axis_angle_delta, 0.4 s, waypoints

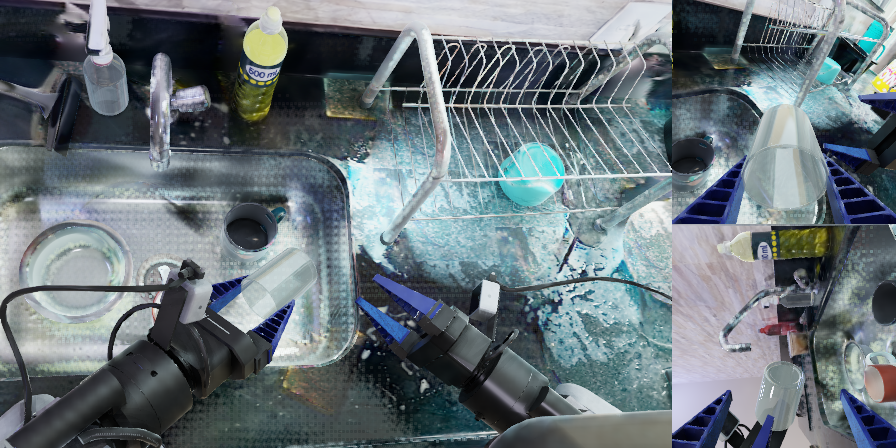R 319 -51 271, 70 71 -7, -8 -3 -100, 88. L 318 79 281, 62 -74 -25, -62 -66 42, 60. Camera 147 191 1031, 31 -24 -92, -7 -97 23

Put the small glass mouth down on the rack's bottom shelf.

right position: -1.9 4.1 0.2; rotation: 0.75 0.62 0.22 13.0; gripper: 8.7
left position: 0.0 0.0 -0.1; rotation: -0.71 -0.64 0.30 0.2; gripper: 4.4
